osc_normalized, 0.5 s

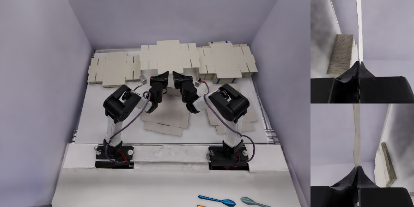R 432 -32 152, 99 11 -6, -6 0 -100, 2. L 432 20 152, 99 -11 -6, 6 0 100, 2. Camera -195 47 964, 46 4 -88, 1 -100 -4

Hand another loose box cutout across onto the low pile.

[0.008, -0.013, 0.000, -0.005, 0.001, -0.008, 0.55, -0.009, -0.013, 0.014, -0.006, -0.005, -0.006, 1.00]
